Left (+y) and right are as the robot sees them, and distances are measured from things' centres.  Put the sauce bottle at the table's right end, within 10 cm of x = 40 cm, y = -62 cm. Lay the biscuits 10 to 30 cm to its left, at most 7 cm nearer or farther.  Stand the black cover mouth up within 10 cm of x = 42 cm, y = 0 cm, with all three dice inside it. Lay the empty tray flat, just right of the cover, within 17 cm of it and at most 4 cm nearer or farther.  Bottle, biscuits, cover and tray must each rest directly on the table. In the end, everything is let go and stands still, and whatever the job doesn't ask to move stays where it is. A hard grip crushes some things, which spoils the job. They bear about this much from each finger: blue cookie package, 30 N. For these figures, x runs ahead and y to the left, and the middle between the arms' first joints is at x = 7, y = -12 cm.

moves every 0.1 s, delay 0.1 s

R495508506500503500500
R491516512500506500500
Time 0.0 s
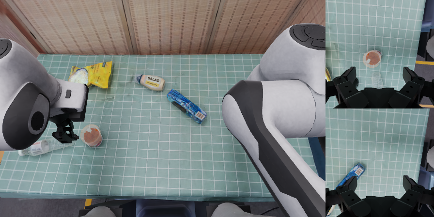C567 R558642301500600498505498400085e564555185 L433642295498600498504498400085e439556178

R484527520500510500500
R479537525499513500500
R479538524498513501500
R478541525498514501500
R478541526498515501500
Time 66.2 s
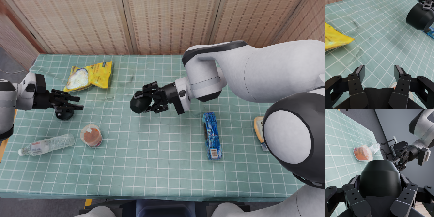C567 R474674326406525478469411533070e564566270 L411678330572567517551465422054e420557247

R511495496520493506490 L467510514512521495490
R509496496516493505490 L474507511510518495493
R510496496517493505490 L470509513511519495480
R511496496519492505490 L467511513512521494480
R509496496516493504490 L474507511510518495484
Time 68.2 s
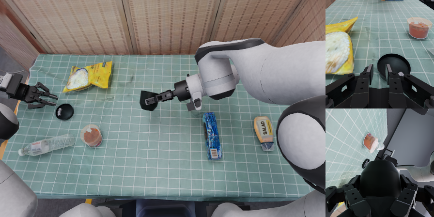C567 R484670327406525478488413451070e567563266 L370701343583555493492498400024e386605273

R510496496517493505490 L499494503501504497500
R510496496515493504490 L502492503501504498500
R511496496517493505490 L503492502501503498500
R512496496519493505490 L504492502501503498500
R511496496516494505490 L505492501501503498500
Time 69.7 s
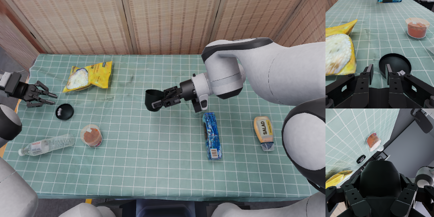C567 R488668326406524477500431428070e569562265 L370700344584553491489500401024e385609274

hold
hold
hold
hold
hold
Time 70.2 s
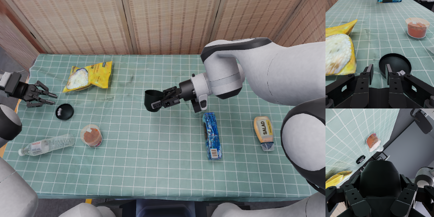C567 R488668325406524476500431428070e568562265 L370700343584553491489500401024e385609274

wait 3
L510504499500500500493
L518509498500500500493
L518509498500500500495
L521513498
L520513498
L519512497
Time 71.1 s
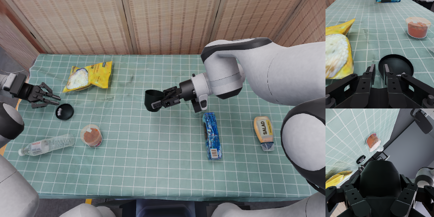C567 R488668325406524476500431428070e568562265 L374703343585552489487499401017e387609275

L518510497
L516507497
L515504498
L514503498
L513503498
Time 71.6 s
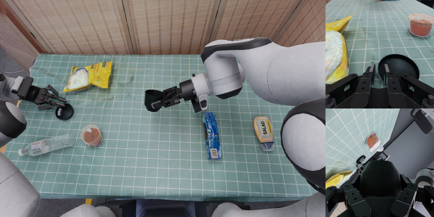C567 R488668326406524476500431428070e568562265 L378707342585552489487499401017e388608276

L513504499
L512503499
L510501499
L508500500
L506499500
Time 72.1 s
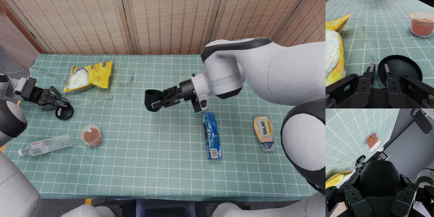C567 R488668326406524476500431428070e568562265 L380709342585552489487499401017e389607276

L506498500
L506498500501498501490
L506498499501498501490
L506499498500499500487
L504501498500499500493
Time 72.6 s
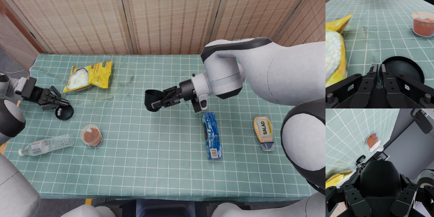C567 R488668326406524476500431428070e568562265 L381708343584553491489500401006e390605276

L503502498500500499495
L501502499
hold
L499502500
L499502501
L499502501
L499502501
L499502501
L499502501
L499502501
L499502501
L499502501
L499502501
L499502501
L499502501
L499502501
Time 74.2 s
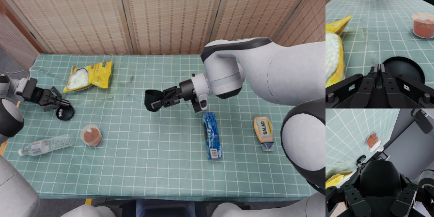C567 R488668326406525476500431428070e568562265 L382708342584553491489500401004e390603275

L499502501
L499502501
L499502501
L499502501
R492501500504501501490 L499493501
R485502500509501501490 L499484501
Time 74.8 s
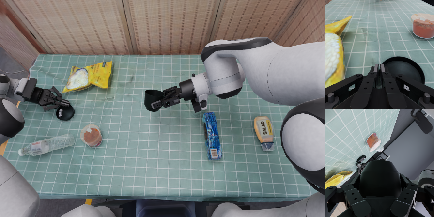C567 R488669326406525477500431428070e568562265 L382708342585552491489500401004e390603275

R477503499515501502490 L497471501500495504496
R473505496519501502490 L496459500500491507496
R472506493520501502490 L495450499499484511496
R472507491521501502490 L496446495499479514496
R474506491522501501490 L498445491498476516496
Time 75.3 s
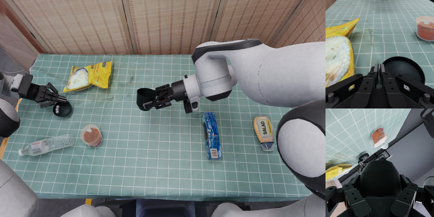C567 R479669327405526482500444417070e566562265 L379702345582557498496501400004e392597273

R475506491522502500490 L502446486497475517496
R476505491522502500490 L505448484495475517496
R476504491522501500490 L508450483495475516496
R477503491522501499490 L509452481495475516496
R477503491523501499490 L509453480494474515496
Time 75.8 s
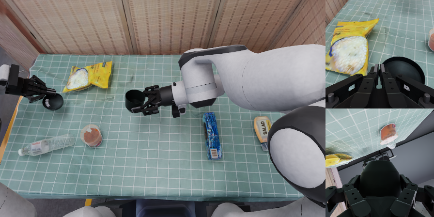C567 R468671325404526491500465406070e562562265 L375686347567572516523500403004e402575264

R477503492523501498490 L510454476494474515496
R477504491523501498490 L512455473493474514496
R477504492523501498490 L516459467493475514496
R477504492522501498490 L519463461491475514496
R477505492522501498490 L523469455490476514496
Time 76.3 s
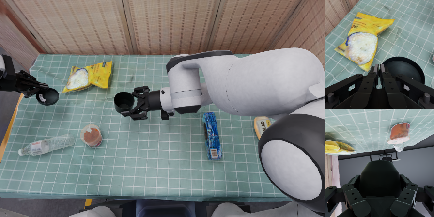C567 R456672324404527500498492400070e557562264 L376671344545585528553499415004e416559249

R477505493522501498490 L525474452490476514496
R476506494523501497490 L527480449490476513496
R476507494523501497490 L528484448490476512496
R475508496522501497490 L529487448490476511496
R474508497522501497490 L529489449490476511496
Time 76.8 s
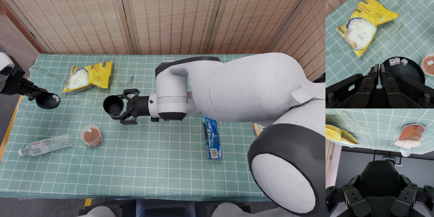C567 R448672321404528508496515401070e553562263 L381665334526594524573498432004e426551234

R473508499522501497490 L529490449489476511496
R472508501522501497490 L529491450489476510496
R471509501522502497490 L527491450489476509496
R471509502523502497490 L525491450489476509496
R471510502523502497490 L523492448488476508496
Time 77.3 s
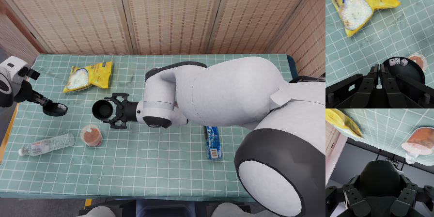C567 R437673319405526518495541409070e547563264 L391662322508599512591498458004e434548219

R472510503523501496490 L523492446486476507496
R474510504522502495490 L523492445485476506496
R476510505521502495490 L522492446485476506496
R483509506515502496490 L522493446485476506496
R491508506510501497490 L521494447485476505496
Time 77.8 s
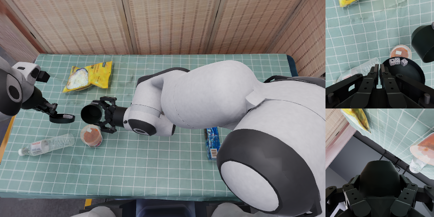C567 R428674317406524524494559420070e543566266 L399660310503600497599496483004e440548212

R497507508506501497490 L523495448485476504496
R501506509505501498490 L523496450484477504496
R501505508504501498490 L527498459484477503496
R501504506504501498490 L530500467484477502496
R500504504503501498490 L528503485489483501496
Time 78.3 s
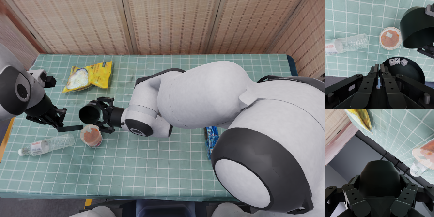C567 R426675318406524526495563423070e541567267 L409659297505597478599498512004e444548209

R499503502 L525504500494489501496
L520505509497493500496
L517506510498495500496
L515505508498497499496
L512505507499497500496
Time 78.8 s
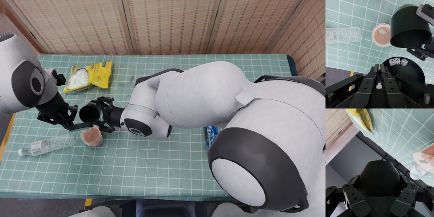C567 R426676319407524527495565424070e540567267 L417660299506596472598500522004e444548212

L510504505
L509504505
L508504504
L508504505
L508504504
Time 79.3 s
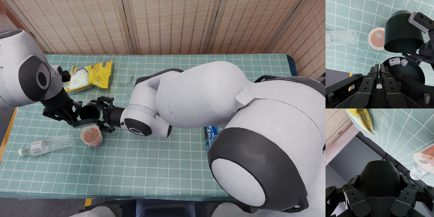C567 R426676319407524527495565424070e540567267 L419661303507596471598500522004e442548216

L507503502
L505503500
L504502498
L503502497
L503502497
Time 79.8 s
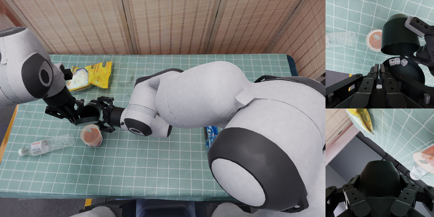C567 R426676319407524527495565424070e540567267 L420661305507595471598500522004e441548218

L503502496
L503502496
L502502496
L501502495
L500501495
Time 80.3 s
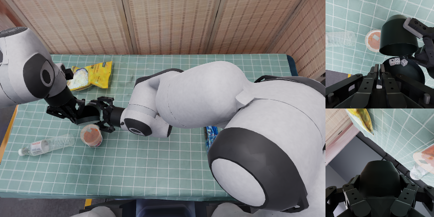C567 R426676319407524527495565424070e540567267 L421662305507596471597500524004e441548218

L499500496
L499498497
L500497498
L500498499
hold
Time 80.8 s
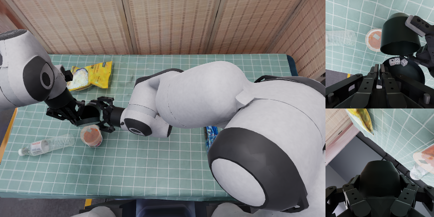C567 R426676319407524527495565424070e540567267 L421662304507596472597500524004e442548217

hold
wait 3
L498502504494501497496
L495503506488501494496
L495503509481501493496
L494503514477501492496
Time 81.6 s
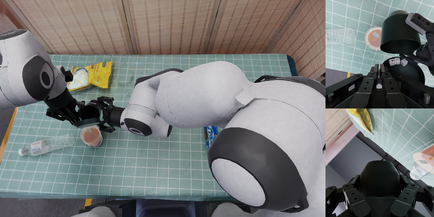C567 R426676319407524527495565424070e540567267 L421662303510594467597499525004e440548221

L493503518473501492496
L491503519471501493496
L488503518470501494496
L487503518471501495496
L487503517473501496496
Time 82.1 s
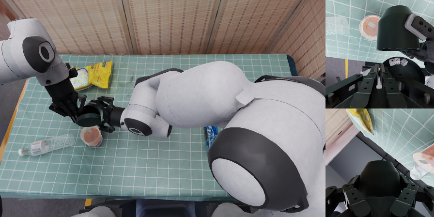C567 R426676319407524527495565424070e540567267 L422663305519581444597495525004e431552239

L488503516476501498496
R500500499497499500490 L488502514478501499496
R500501498494499499490 L489500513480502499496
R500502498492499498490 L490499512481502499496
R500502498492499498490 L489499512482502499496
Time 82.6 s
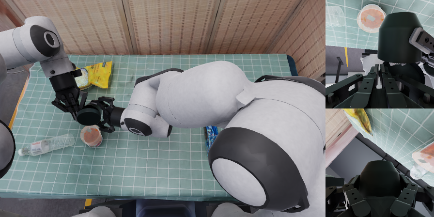C567 R426677319407526527494561421070e541567267 L421664308524562425596494526004e423562257

R499501498492498498490 L489500511482502500496
R498501499491497498490 L489501511483502500496
R498501499491497497490 L489501510483502500496
R498501500491498497490 L489501510483502500496
R498500500494498498490 L489501509486502500496
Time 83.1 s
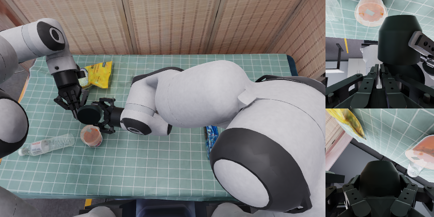C567 R427678318408531524496552415070e541567267 L421664309526549417596495527004e420569267

R497499500497497499490 L489500508490502501496
R498499501 L489499507493502502496
R498499501 L490497505495502503496
R498499501 L490495504496502503496
R498499501 L490495503496502503496
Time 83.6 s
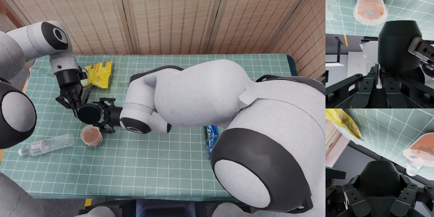C567 R427679318408533522496548413070e541567267 L420665311526542413596495527004e418574272

R498499501 L492497503497502502496
R498500501 L495500503
L498502502
L499502501
L500500500
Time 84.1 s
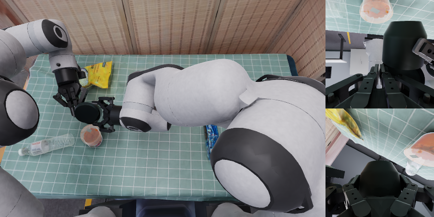C567 R426678318408533521498549413070e541567267 L418665312524540412597498525004e418576273

hold
L500498499
L500498499
L500499498
L501499498
L501499498
L501499498
L501499498
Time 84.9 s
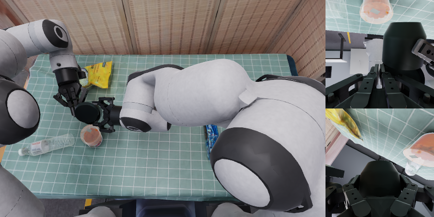C567 R426678318408534520498549413070e541567267 L418665312524540411597498525004e418577274

L501499498
L501499498
L501499498
L501499498
L501500498
L501501498
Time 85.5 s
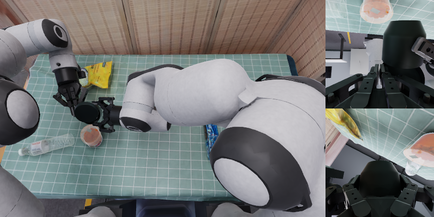C567 R426678318408534520498549413070e541567267 L418664312524540412597498525004e418577274

hold
hold
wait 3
R505500498 L500490504
R510500497 L501480507
R519500494 L504477509504502492496
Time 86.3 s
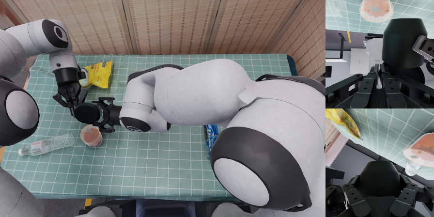C567 R426679318408534520498549413070e541567267 L418664311523540411597498525004e418576273

R526501492499499499490 L507476509506504485496
R534499488495497498490 L512480509507505479496
R538496486492495497490 L515483508507505476496
R540492484489494497490 L517487506507506474496
R541490483488494496490 L517490505508506473496
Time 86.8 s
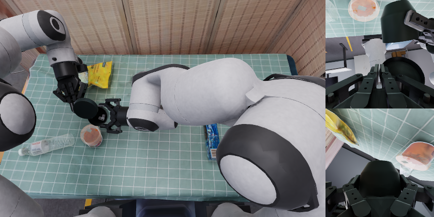C567 R434682317409538515503544410070e544566267 L421658314524544414596479516004e419573271

R541490481488494496490 L517493504508506473496
R541491479487493496490 L517495504509506473496
R541493478487493496490 L518497503510506474496
R541495478486493496490 L518498503511505474496
R540499478486493496490 L519499502511505475496
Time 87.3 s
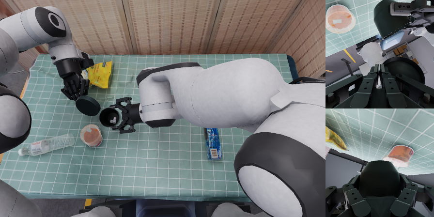C567 R446682314411545501515531406070e549562263 L427656315529545416586450503004e418572269

R540503479486493496490 L519500502511506475496
R537510481486494496490 L519500501512506475496
R534515482485494496490 L519501502512506475496
R527520484485493496490 L519500501513506475496
R521525486485493496490 L519500502513506475496
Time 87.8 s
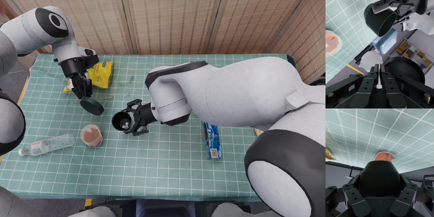C567 R459686309415550484526514404070e552562263 L434656316534548419566426484004e418570267

R513530489486494497490 L519500501513506475496
R507533493488496499490 L519500502513507476496
R502525496491498500490 L514499501509504482496
R500523497493499501490 L513499502509504483496
R499521498495499501490 L513499502509504483496
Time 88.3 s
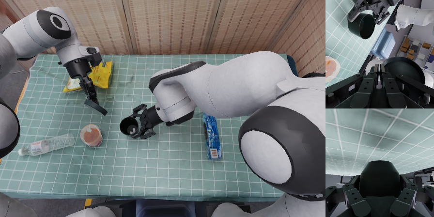C567 R463696307418551475531503405070e553566270 L440656317538550422545417469004e418568265

R499517498496499501490 L512499502509503484496
R499516498 L512499502509503483496
R500515499 L512499502509503484496
R501514499 L512499503509503484496
R501511499 L510499503507501488496
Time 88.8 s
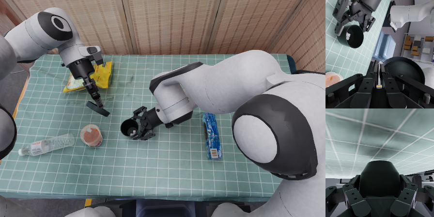C567 R462701307418550473532500405070e553571275 L443657317541551424528414457004e418567264

R502509499 L510499503507501488496
R502508498 L510499503508502487496
R502508498 L511498503509503486496
R502508498 L510498502507502487496
R502507499 L507498502505500491496
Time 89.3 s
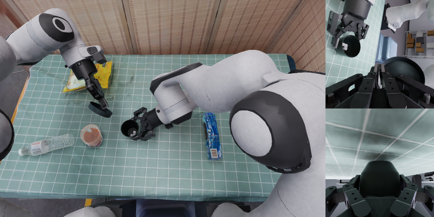C567 R462704307417549472532500405070e553573277 L447657317544552426514415448004e418566263

R502505499 L504498502503499494496
R502504499 L503498503502498495496
R503504499 L502498503502498496496
R503504498 L503498503502498496496
R502503498 L502498502501498497496
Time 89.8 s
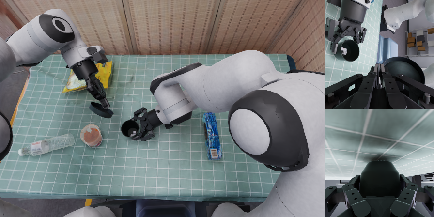C567 R462705307417549472532500405070e553574278 L448657317545552427509416446004e418566262

R501501498500500499515 L501498501
R501500499500500500515
R501499499500500500515
R501499500500500500509
hold
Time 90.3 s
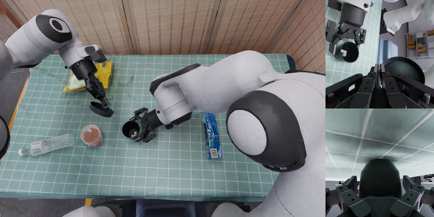C567 R462706306418550472532500405085e552574277 L448656318548551429508417445004e417566262

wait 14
R506496499 L510504500503502496496
R511493499 L521508499506504492496
R520487501 L535512498510506487496
R529483503 L545514497512508484496
R526484502 L536511496509507487496
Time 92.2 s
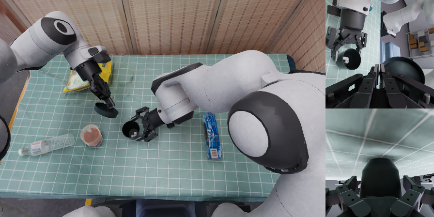C567 R465704307418550472533501406085e553572276 L454659318550552430499420440004e418565262

R530480504 L533510495509507488496
R533475504 L531509497510507487496
R534474505 L530509498510506487496
R537471506 L531509498510506487496
R540470507 L532509497510507487496
